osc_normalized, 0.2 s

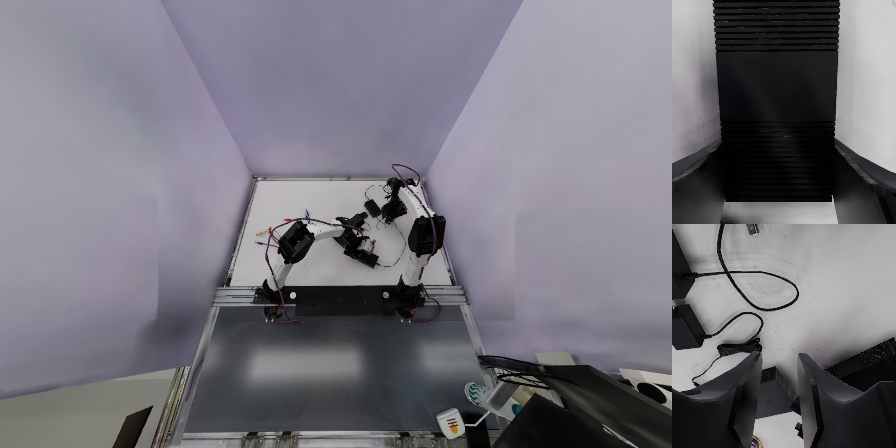R 357 -250 123, 3 -12 -99, -95 -32 1, 24. L 213 -101 19, -34 -53 -78, -86 51 3, 65. Camera -171 11 954, 52 0 -86, -1 -100 -1

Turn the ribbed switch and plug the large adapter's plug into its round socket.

[-0.003, -0.013, 0.000, -0.010, 0.011, 0.001, 0.46, 0.020, -0.013, -0.015, -0.005, -0.003, -0.126, -0.11]
